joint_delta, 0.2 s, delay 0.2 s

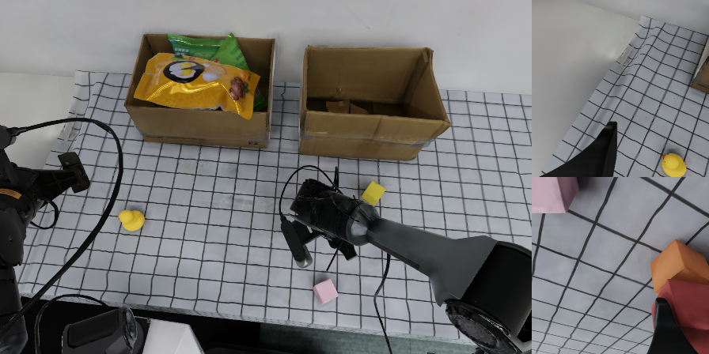R joints 57 110 -72 -22 69 -54, 246 -87 68, 17 -36 -92, 88 48 -2, 33. L joints 27 43 -51 2 55 -2, 202 396 296, 65 35 -68, 46 -89 -2, 99. Camera 2 41 787, 43 4 -90, 11 -99 1

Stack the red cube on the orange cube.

R496506498501490499528 L500500500500500500501
